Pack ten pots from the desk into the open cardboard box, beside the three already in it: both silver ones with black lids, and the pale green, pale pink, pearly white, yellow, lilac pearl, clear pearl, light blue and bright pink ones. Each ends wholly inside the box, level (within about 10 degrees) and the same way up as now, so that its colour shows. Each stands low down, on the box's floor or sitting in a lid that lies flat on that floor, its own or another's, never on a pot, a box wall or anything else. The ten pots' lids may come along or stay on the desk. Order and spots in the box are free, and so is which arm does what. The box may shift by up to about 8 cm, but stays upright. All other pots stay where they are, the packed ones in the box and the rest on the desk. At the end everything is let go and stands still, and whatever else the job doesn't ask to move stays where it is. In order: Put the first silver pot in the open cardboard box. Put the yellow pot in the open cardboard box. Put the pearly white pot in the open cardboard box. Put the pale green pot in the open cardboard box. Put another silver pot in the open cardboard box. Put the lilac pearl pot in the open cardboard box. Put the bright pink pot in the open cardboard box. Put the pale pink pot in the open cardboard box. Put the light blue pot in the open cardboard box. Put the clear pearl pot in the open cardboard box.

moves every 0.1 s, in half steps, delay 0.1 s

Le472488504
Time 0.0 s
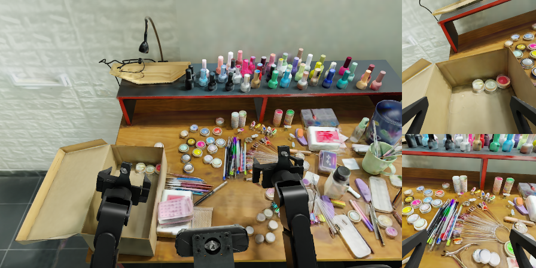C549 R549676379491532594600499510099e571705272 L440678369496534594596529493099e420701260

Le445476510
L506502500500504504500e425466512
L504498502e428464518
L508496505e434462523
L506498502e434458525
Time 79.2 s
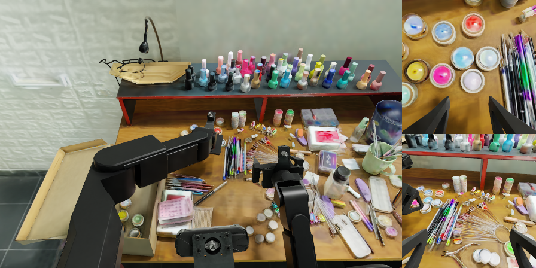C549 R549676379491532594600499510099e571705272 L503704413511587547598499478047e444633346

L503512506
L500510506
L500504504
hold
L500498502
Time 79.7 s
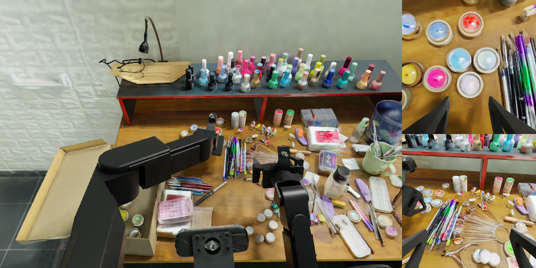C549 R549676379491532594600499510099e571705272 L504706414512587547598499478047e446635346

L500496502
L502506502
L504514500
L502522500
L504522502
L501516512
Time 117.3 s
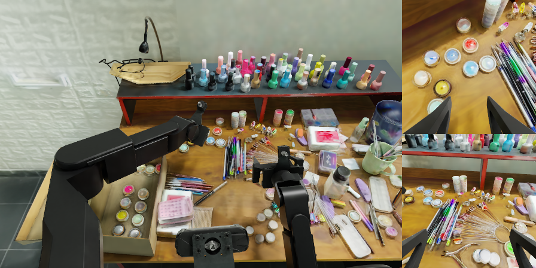C549 R549676379491532594600499510099e571705272 L496691417532579552586499449043e427627343

L513528533
L504526526502498498500
L500528520
L501534518500498500500
L507530511500502500500
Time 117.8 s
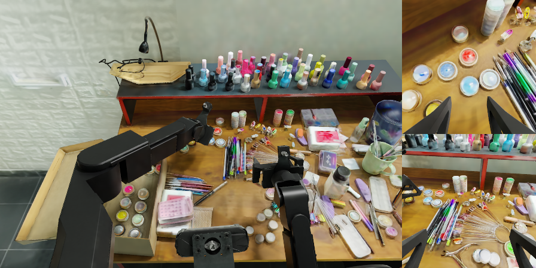C549 R549676379491532594600499510099e571705272 L501698424535577554585499447043e436631345

L505516508
L495514508
L494516505
L496520502
L500520498
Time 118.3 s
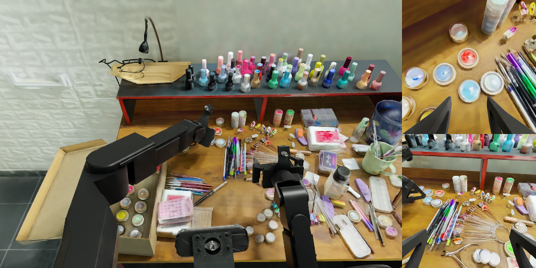C549 R549676379491532594600499510099e571705272 L502703425535577554584499446043e440634345

L500518500
L500514502
L498508502
L498504500
hold
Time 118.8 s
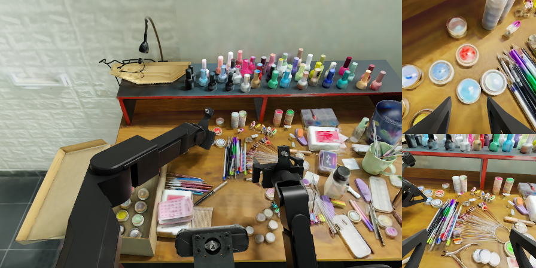C549 R549676379491532594600499510099e571705272 L502706425535577553584499446043e441635345

hold
L496510498
L496518496
L496526496
L498526500
L505518510
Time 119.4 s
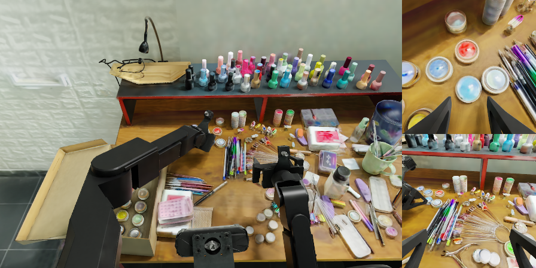C549 R549676379491532594600499510099e571705272 L502709425535577553584499446043e442637345

L509510517
L509506519
L504504520
L499504516
L495504510
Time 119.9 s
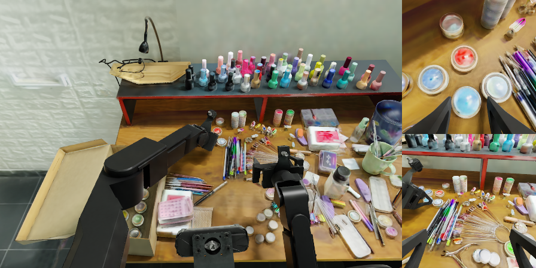C549 R549676379491532594600499510099e571705272 L505711428536577553584499445043e449638345

L496502504500498500483
L496502500500498500483
L498502500500498500491
L500502498500500498493
L502502498500500498493
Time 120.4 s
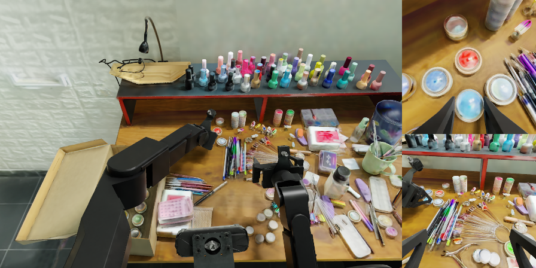C549 R549676379491532594600499510099e571705272 L504711429535577554584499446034e450638345

L500502498500500500493
L500484498500500500468
L500466498
L493434489500500498490
L471408490502496498490
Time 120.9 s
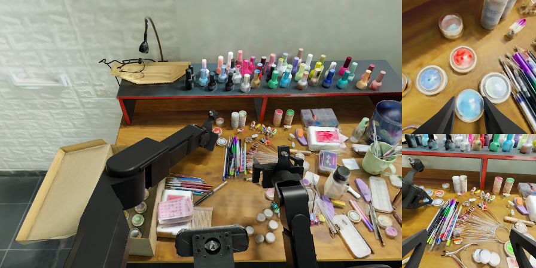C549 R549676379491532594600499510099e571705272 L505710427534578553585500447033e448637345

L451388484504494496490
L448386474504492494490
L453394458502492494490
L454398452502492496490
L457408456502494496490
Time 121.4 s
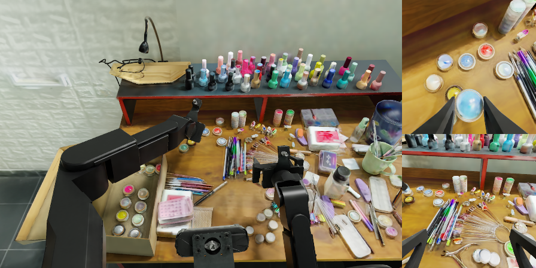C549 R549676379491532594600499510099e571705272 L490691421526578557590501457033e427627343

L459418463502492494490
L478448478502496496490
L499468490
L506480498
L506480500
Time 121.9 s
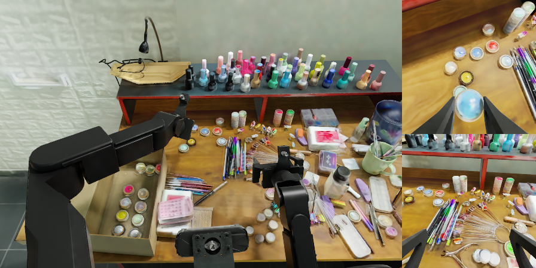C549 R549676379491532594600499510099e571705272 L482681415524578558592500462033e415621340

L504482502
L504482502
L504482502
L504488500
L502496500
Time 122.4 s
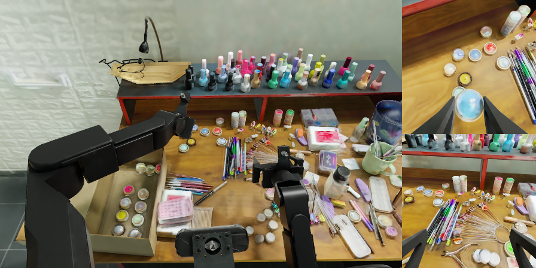C549 R549676379491532594600499510099e571705272 L483679415525577559592500461033e415621339

hold
hold
L483488491500496498490
L467478481500492498490
L446472472500490500490
L434470469502488500490
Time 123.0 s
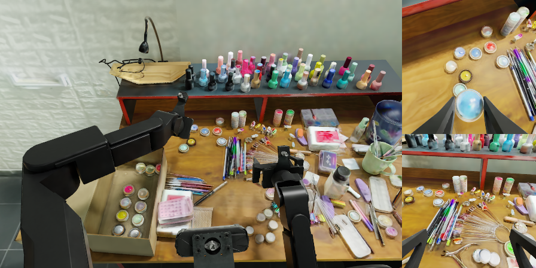C549 R549676379491532594600499510099e571705272 L480676413524577559593499464033e412620338

L437480463502490500490
L439490459500490500490
L439498459500490500490
L439502459500490500490
L435510459500488500490
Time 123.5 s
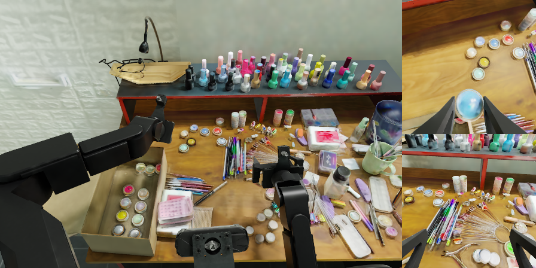C549 R549676379491532594600499510099e571705272 L465673405517577562597500474033e399618330

L437516459498488500490
L439524459498490500490
L439532457498490500490
L437538457498488500490
L439540459498488500490
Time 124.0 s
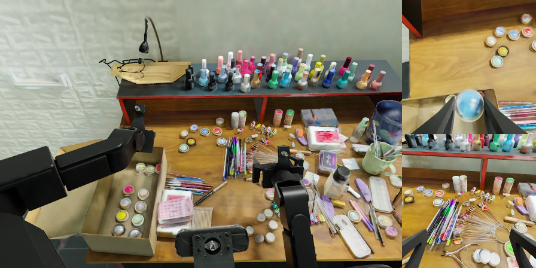C549 R549676379491532594600499510099e571705272 L450675396511576564599500484033e389619321

L445548461498490500490
L447554464498492500490
L451562466496492500490
L454566470498490502490
L466572475498492502490
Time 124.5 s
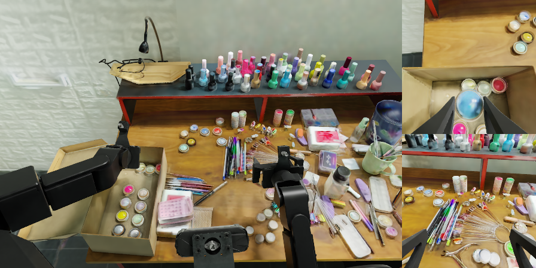C549 R549676379491532594600499510099e571705272 L438685389506576565600499492033e382624313

L472578478496494500490
L471576486496494502490
L466568495498494504490
L470556500500494504490
L476540496498496504490
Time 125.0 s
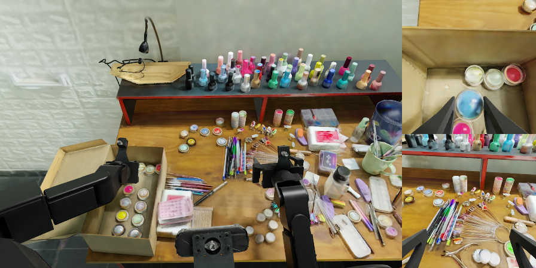C549 R549676379491532594600499510099e571705272 L435699386506576565600498494033e381631311

L484538497
L486534501
L484540499
L488536499
L494532502
